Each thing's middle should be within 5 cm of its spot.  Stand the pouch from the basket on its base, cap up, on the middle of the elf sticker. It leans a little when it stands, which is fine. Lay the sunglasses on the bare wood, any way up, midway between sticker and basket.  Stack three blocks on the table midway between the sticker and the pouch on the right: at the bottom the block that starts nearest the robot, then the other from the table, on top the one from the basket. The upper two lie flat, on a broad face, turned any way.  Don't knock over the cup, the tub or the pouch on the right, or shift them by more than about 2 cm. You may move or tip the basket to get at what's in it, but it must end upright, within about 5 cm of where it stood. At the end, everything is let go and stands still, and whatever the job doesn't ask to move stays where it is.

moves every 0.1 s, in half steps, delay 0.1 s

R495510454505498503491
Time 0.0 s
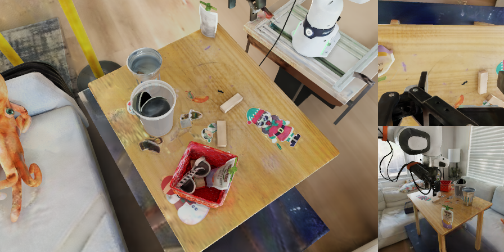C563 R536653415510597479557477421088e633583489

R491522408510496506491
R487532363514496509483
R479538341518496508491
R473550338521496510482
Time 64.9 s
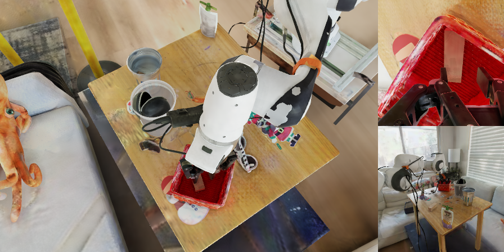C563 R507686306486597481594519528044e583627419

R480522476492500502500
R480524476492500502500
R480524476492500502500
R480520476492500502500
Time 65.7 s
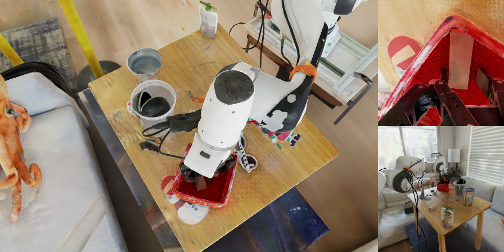C563 R506691305486597481594519528044e582629418

R483504479492500502500
R486504483494500501500
R489504488
R494502491
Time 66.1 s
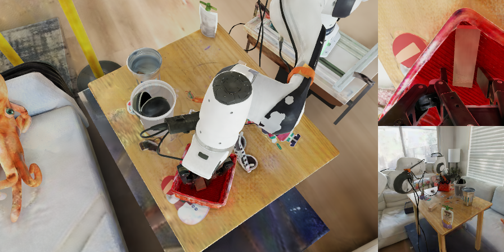C563 R505691303485597479594520528044e582631417

R497500497
hold
hold
R503500503
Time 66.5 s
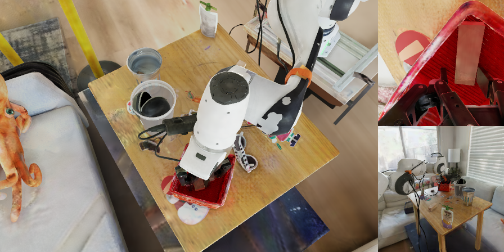C563 R504691302486596478594520527044e581632417

R503500503
R503500503
R503500503
R503500503
R501500504
R501500504
R501500504
R503500503
R503500503
R503500503
R503500503
R503500503
R503500503
R503500503500500500460
R503500503500500500460
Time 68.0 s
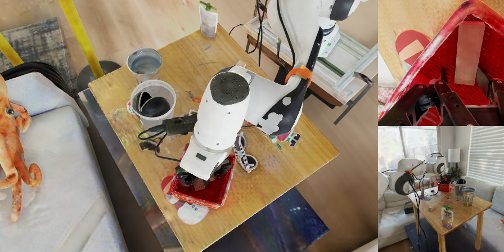C563 R504691302485596478594521528043e581632417

R503500503500500500460
R501500504500500500468
R500500502500500500473
R500500502500500500473
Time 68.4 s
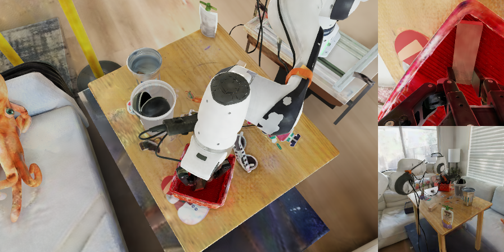C563 R504691302486596478594520528027e581632417

R500500502500500500473
hold
hold
hold
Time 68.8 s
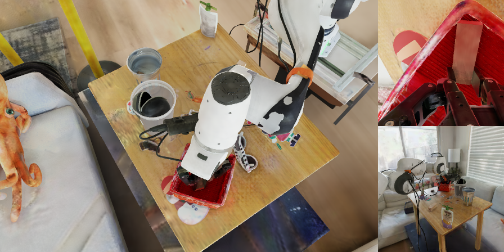C563 R505691303486597478594520528027e581631417

hold
R496500499
R496500499
R496500499
R496500499
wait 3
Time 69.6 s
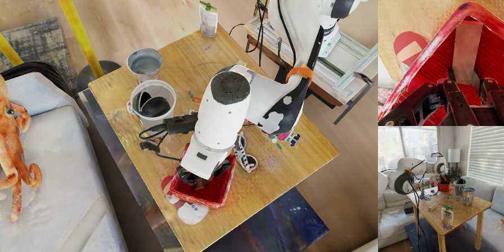C563 R504691303486597478594520528027e581631417

R506462501496500501490
R515424503
R524386507494500501490
R534364513494500501490
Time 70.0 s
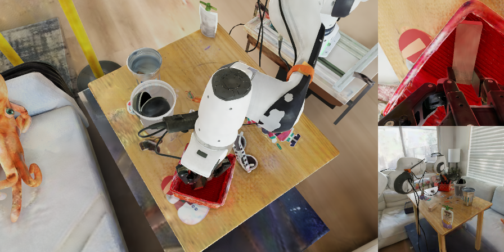C563 R504687302484596476594522527027e582629418

R544358521496500499490
R551364525495500497490
R553402551499508494490
R552438574501518494490
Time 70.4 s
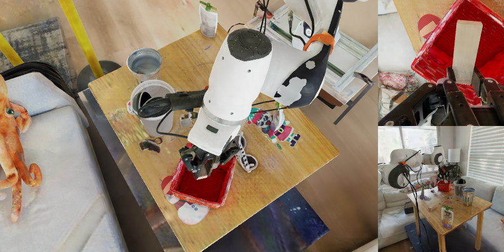C563 R505668303481594472593526527027e584622421

R551468597502526491490
R541486581503522493490
R539494587501524494490
R540498591501526494490
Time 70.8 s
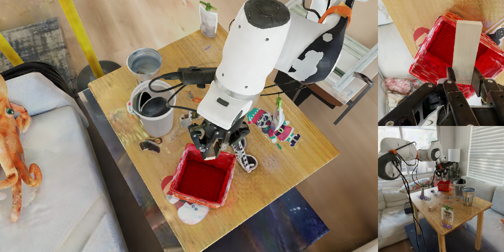C563 R510660313480595475595525519027e590607431

R541500599501530494490
R538498584499524494490
R538494586499526496490
R539494589497528497490
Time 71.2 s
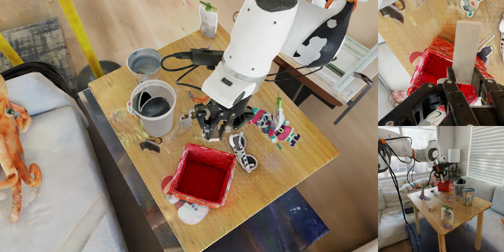C563 R513661326479595479597523508027e596598439

R541494595497530497490
R535492580497524497490
R535490582498526499490
R536490584498528499490
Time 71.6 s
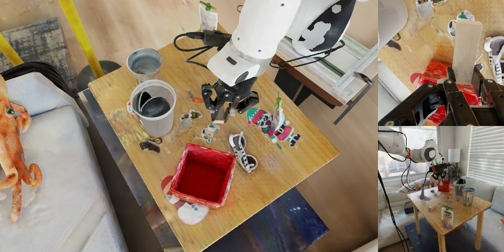C563 R517661338478596482598522496027e602592448

R535492590498530499490
R529490573498524500490
R528488578498524500490
R529488580498526500490
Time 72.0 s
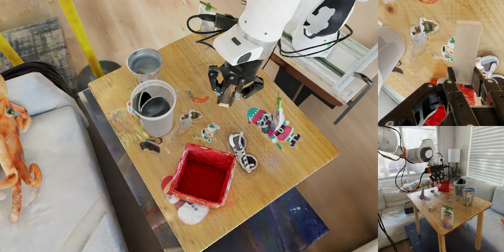C563 R520662349478596485597520485027e608587455

R529488588500530500490
R523488571499524502490
R523486575499526502490
R524486579499526502490
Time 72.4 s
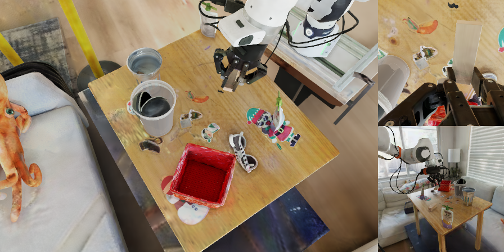C563 R524662362477597488594519472027e615584464

R526486586500530502490
R523486571500524502490
R523496573500524502490
R523506575500526502490
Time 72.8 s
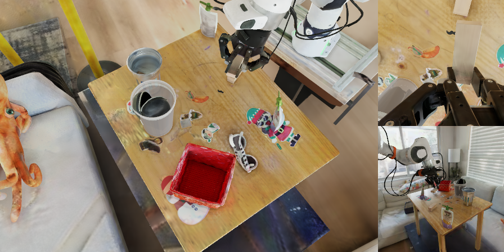C563 R527662374476597491590519461027e621583471

R523516583500528502490
R518508559500522502490
R512522544499516502490
R506532527497514505490
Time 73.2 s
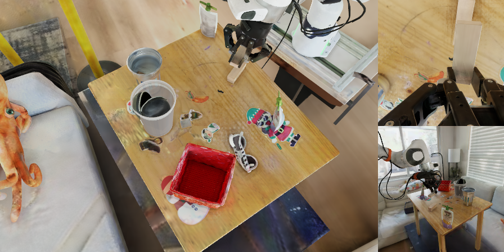C563 R531667386477597496586518451027e626582476

R503542522499512504490
R499530513499508504490
R497522503499506504490
R493514496497504505490
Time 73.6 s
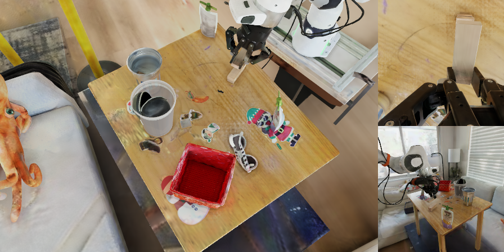C563 R533675390477597497583518448027e627582478

R492512492497504505490
R489512490
R488508491
R487506489
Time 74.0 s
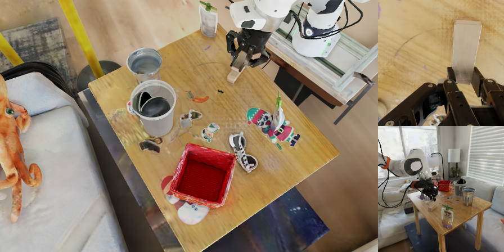C563 R533679391477597496583518447027e627582478

R485506487
R485506487
R484506485
R482500486
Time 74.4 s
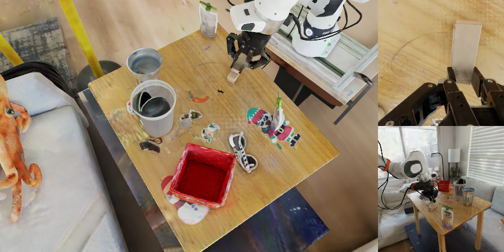C563 R534682391476597496583518447027e627582478

R482496484
R482490484
R482488484
R482488484
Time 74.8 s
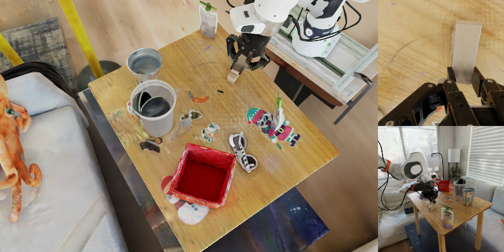C563 R534683391476597496583518447027e627582478

R482488484
R484490485
R487492487
R491494488
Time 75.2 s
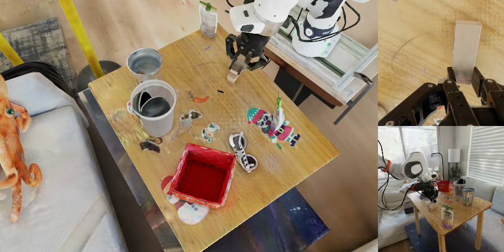C563 R533682390475597496582519446027e626582477

R494496493
hold
hold
R505500503
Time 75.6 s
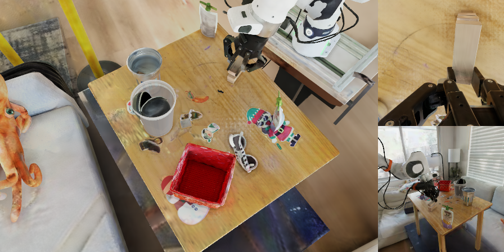C563 R531682389475597495582519446027e625582476

R505500503
R505500503
R505500505
R505500505
R505500505
R503500505
R503498503
R503498503
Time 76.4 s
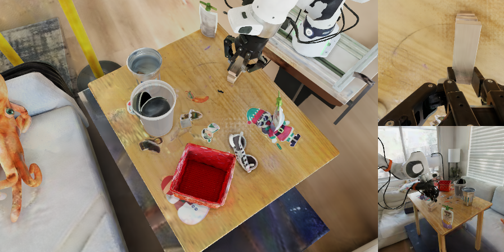C563 R531682389475597496582519446027e625582476

hold
hold
hold
hold
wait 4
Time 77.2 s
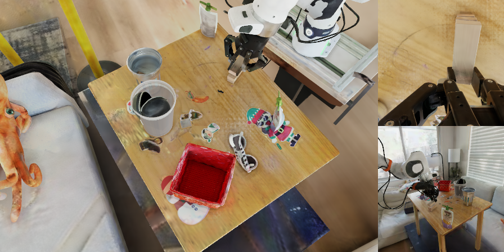C563 R532681389475597496582519446026e625582476

hold
R500510502
R500516500
R500518500
R497518497
R495514495
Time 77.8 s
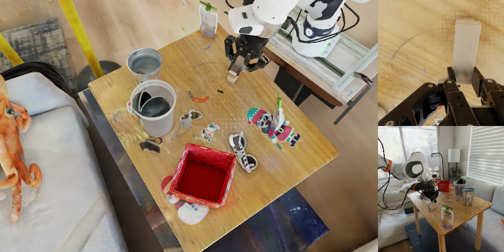C563 R532683390476597497582519446026e626582476

R494512491
R491510490
R491508490
R491508490497498503520
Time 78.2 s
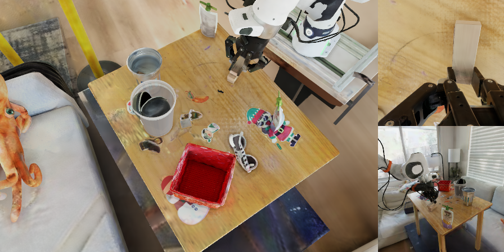C563 R533684391476597498582519446026e626582476

R491506488497498503520
R491506490499500502520
R494506493498500500513
R495506495
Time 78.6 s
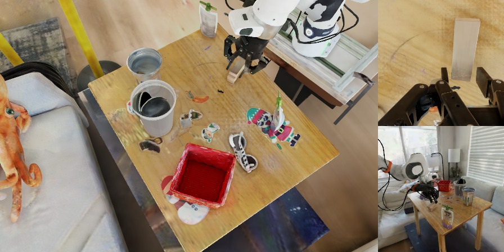C563 R532684390475597496582519446042e625582476

R497504497
hold
hold
hold
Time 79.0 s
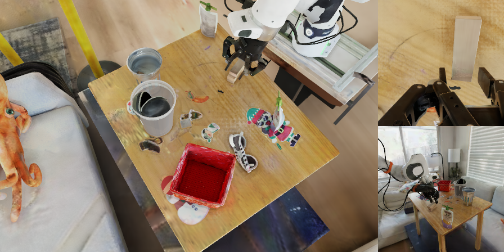C563 R532685389475597496582519446046e625582475

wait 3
R500450498
R500404500
R502364501
R510340506
R516380507
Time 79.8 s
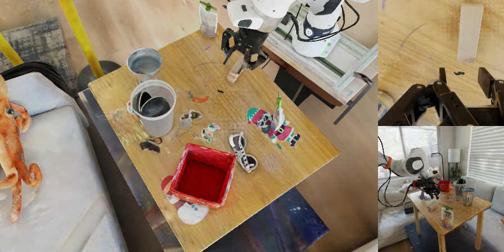C563 R529674389473596496581520445046e626582477

R520428506503496495500
R519474504503494495500
R519500502504494493500
R517504502504494493500
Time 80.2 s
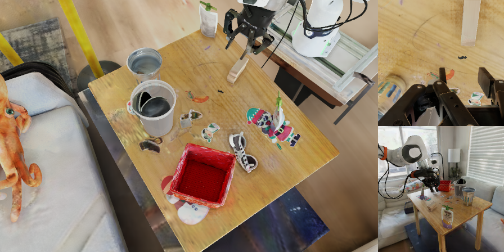C563 R530661389472596495580521444046e630582480

R516504500504496493500
R512502499503496495500
R506498499
hold
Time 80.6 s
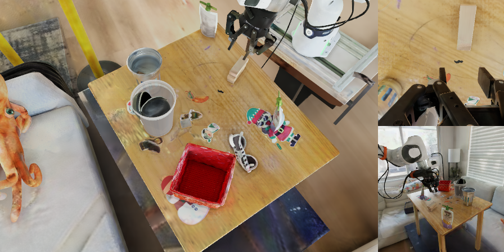C563 R532662389474597496582520446046e630582480

hold
hold
hold
hold
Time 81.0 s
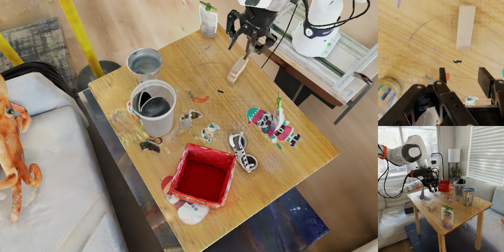C563 R532661389475597496582519447046e629582480

hold
hold
hold
hold
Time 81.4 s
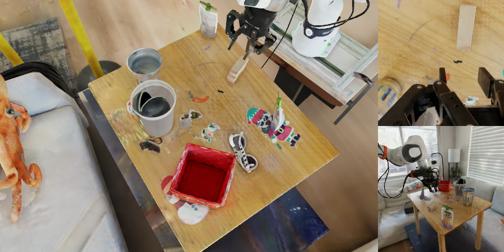C563 R532662389475597496582519446046e629582480

hold
hold
hold
hold
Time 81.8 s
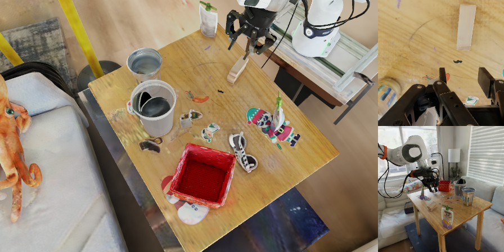C563 R532661389475597496582519446046e629582480

hold
hold
hold
hold
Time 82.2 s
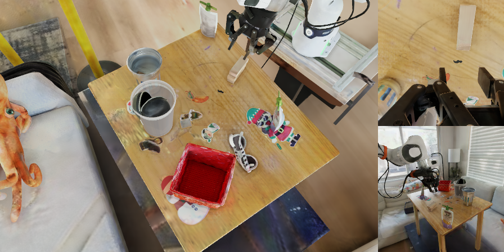C563 R532661389475597496582519446046e629582480

hold
hold
hold
hold
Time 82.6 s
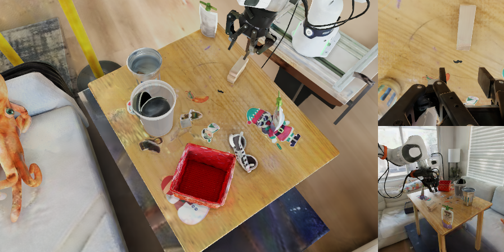C563 R532661389475597496582519446046e629582480

done
